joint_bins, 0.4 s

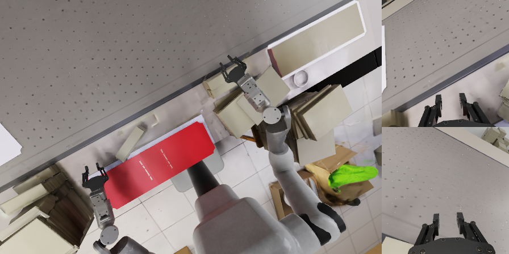R joints -5 21 6 -115 -12 38 25, 525 -281 169, 91 12 -39, 29 -87 40, 30. L joints 33 22 -24 -123 0 27 -28, 398 365 98, 87 -9 -48, -27 -91 -32, 31. Camera 522 8 810, -23 -9 -97, -44 -88 19

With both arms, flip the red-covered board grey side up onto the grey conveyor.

70 134 128 106 103 64 96 104 175 110 123 126 157 59 154 104
